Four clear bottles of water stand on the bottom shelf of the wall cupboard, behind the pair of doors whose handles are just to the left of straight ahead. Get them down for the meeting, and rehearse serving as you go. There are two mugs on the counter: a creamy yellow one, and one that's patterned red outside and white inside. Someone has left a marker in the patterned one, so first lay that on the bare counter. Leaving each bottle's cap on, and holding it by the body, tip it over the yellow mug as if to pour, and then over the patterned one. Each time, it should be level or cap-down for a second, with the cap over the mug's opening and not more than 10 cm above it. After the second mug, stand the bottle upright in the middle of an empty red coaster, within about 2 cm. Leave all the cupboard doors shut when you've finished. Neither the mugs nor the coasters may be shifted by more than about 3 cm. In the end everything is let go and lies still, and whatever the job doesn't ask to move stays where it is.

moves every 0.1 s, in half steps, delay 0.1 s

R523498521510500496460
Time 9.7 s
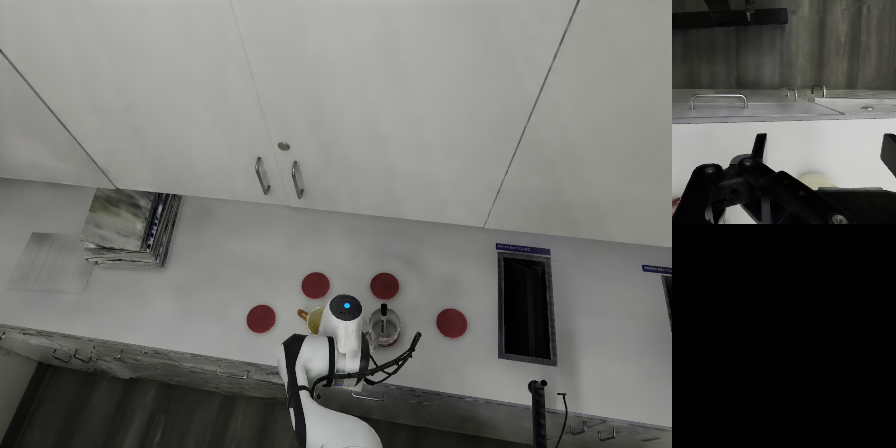C561 R472814318481597486403483515088e497702217

R544494542520500493460
R550494546522500491460
R564492551526500489470
R570492553530498489479
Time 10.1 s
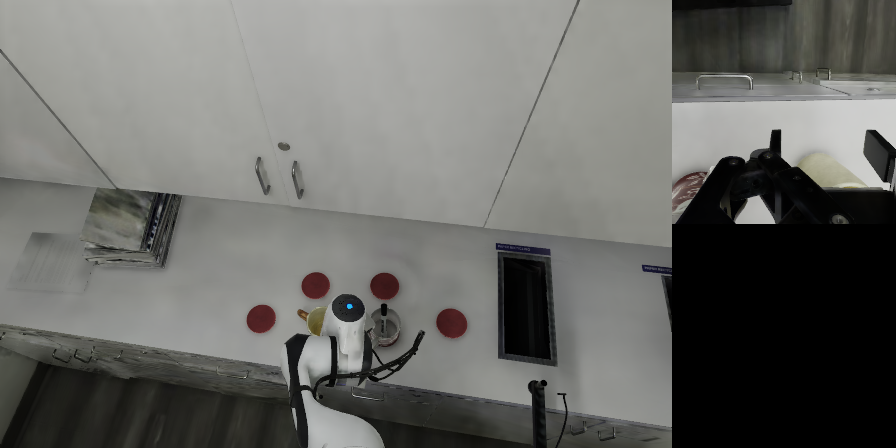C561 R476813324483598494402484514062e497702217

R579490559533498486489
R560494537524498489500
R562492535524498489500
R566488541528496489500
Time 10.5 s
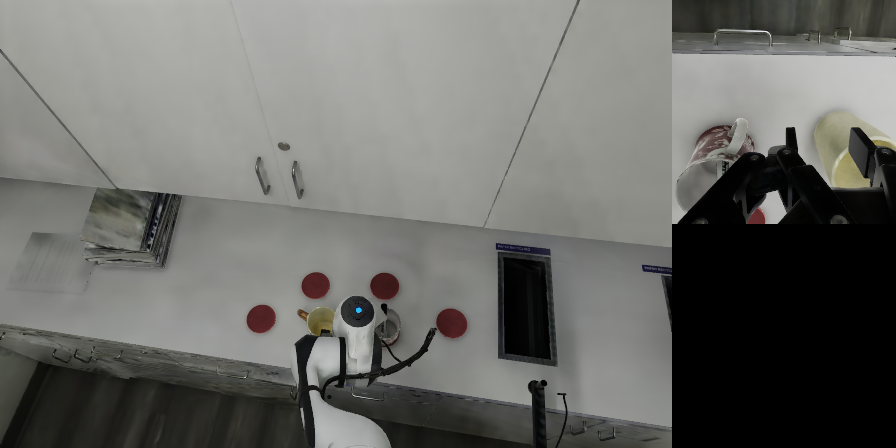C561 R485812333488599508402487513046e497702217

R576486551531496487500
R562490533524496489500
R562490533524498489500
R564488541527498487500
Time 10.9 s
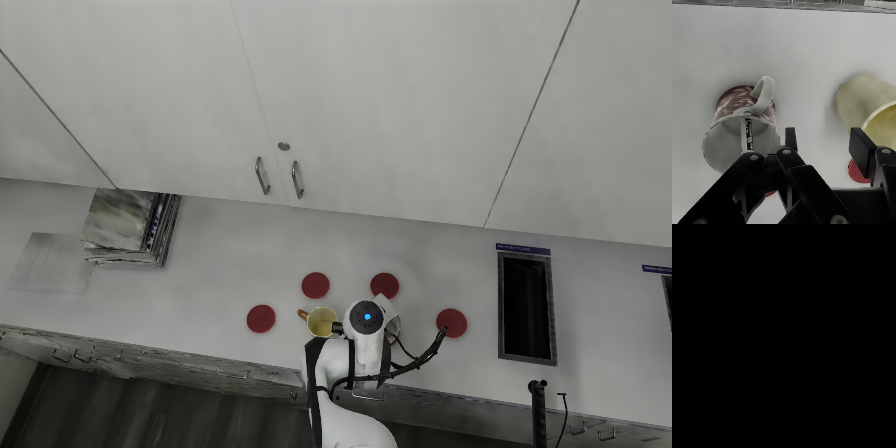C561 R493810341493598520401490512046e498702217

R570486547529498485500
R560490535523496487500
R553494530520496489500
R545496526518496491500
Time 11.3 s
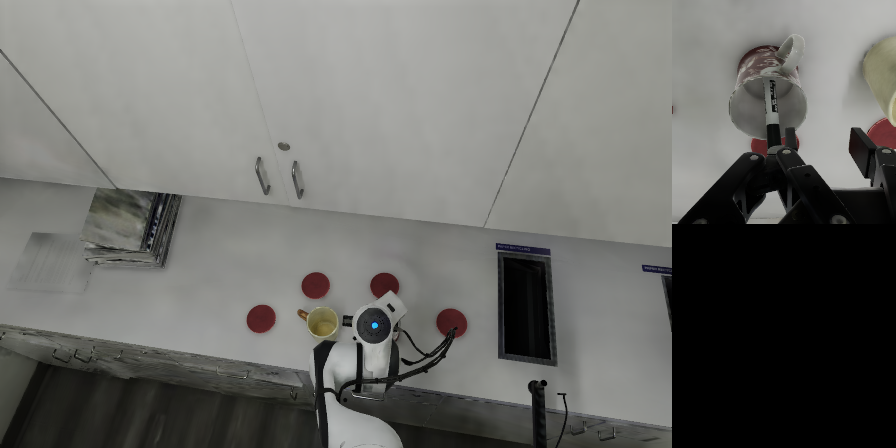C561 R502808348498594533401494511046e499702217

R543496524518496491500
R539498520514498491500
R535498516512498491500
R529500513510498492500
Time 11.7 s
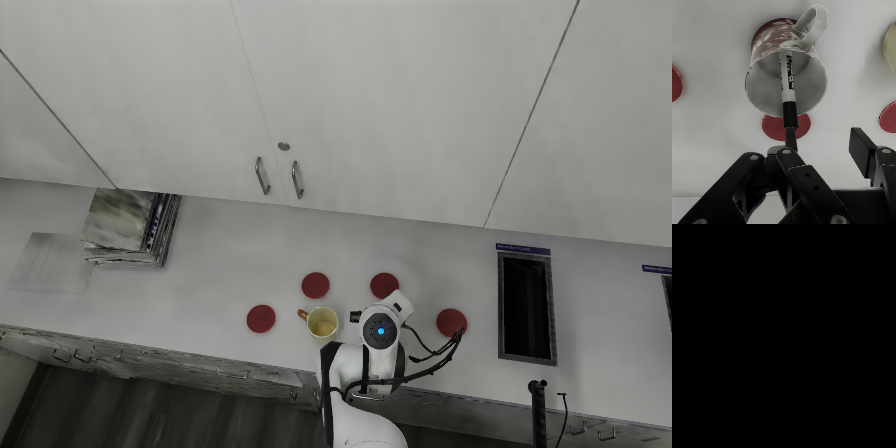C561 R507806352501592540401496510046e499702219

R527500511510498494500
R524500509508498494500
R524500509508498494500
R524500509508498494500
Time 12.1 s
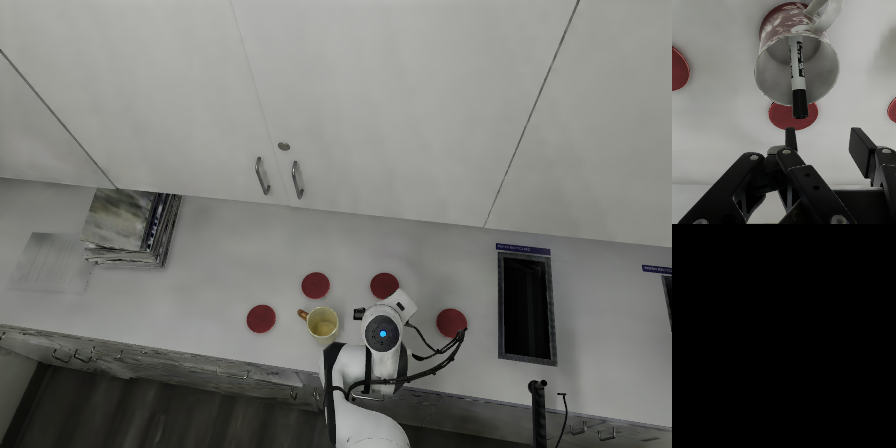C561 R509806354503590544401498510046e499702220

R520500505506498496500
R516502499504498496500
R512502497
R510502496
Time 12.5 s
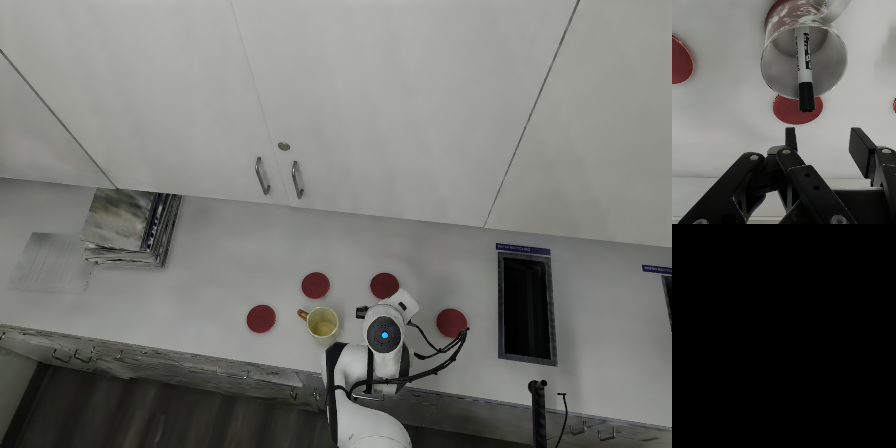C561 R511806355503589546401498510046e499702220

R510502496
R510504496
R510504496
R506502496
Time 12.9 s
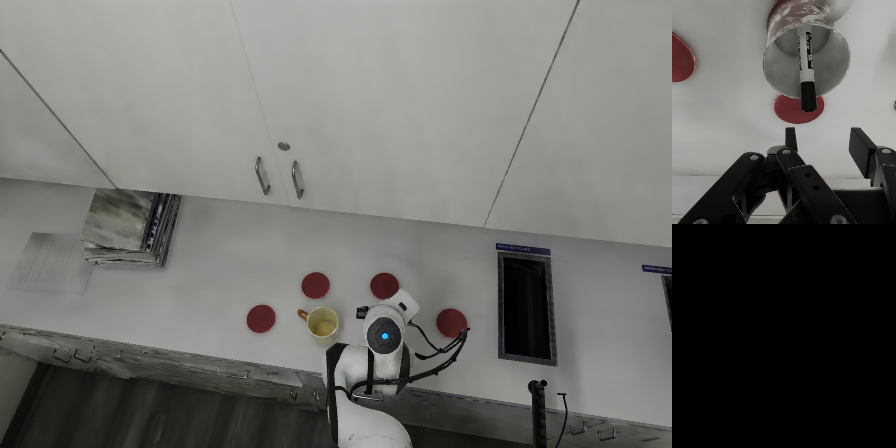C561 R511806355504588546400499510046e500702220

R504500498
hold
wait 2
R500518510500490500500
R501536520500480500500
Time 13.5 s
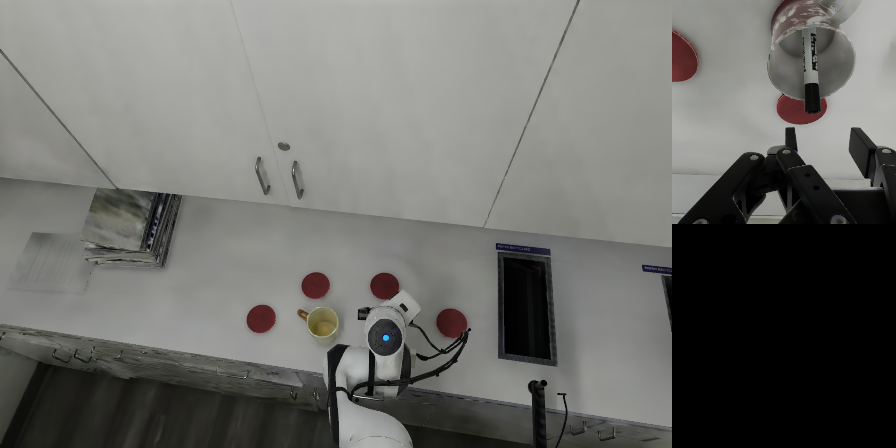C561 R512806355504588547400500509046e500702221

R497560532500476502500
R492574540500476504500
R488564541500482504500
R488556545500490502500
